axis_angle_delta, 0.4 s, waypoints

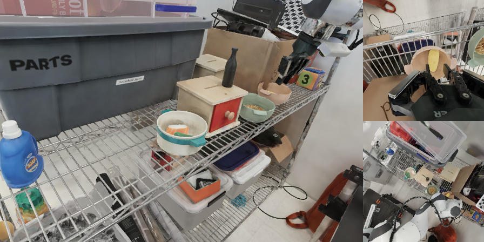R 681 -415 92, 23 4 -97, 12 99 8, 38. Camera 357 382 353, 61 -60 -51, -65 -75 10

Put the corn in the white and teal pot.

position: 1.3 0.2 -3.5; rotation: 0.38 -0.60 -0.70 1.1; gripper: 3.8
